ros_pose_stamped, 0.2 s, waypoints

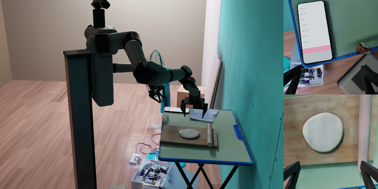R 437 -306 147, 11 14 -98, 80 -60 0, 90. L 456 121 86, 41 -40 -82, -69 -73 0, 89. Base. Camera -412 -1651 835, 36 87 -34, 92 -38 0
right_pose: {position: {x: 0.4372, y: -0.3058, z: 0.1465}, orientation: {x: -0.891, y: -0.445, z: -0.080, w: 0.040}}
right_gripper: {position: 0.0896}
left_pose: {position: {x: 0.4565, y: 0.1209, z: 0.0863}, orientation: {x: 0.887, y: -0.352, z: 0.278, w: 0.113}}
left_gripper: {position: 0.0892}
base: {forward: 0.0000, left: 0.0000, turn_left: 0.000}

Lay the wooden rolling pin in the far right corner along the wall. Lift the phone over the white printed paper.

right_pose: {position: {x: 0.4371, y: -0.3058, z: 0.1465}, orientation: {x: -0.894, y: -0.439, z: -0.085, w: 0.037}}
right_gripper: {position: 0.0894}
left_pose: {position: {x: 0.4571, y: 0.1215, z: 0.0865}, orientation: {x: 0.887, y: -0.351, z: 0.279, w: 0.111}}
base: {forward: 0.0168, left: -0.0092, turn_left: 0.016}
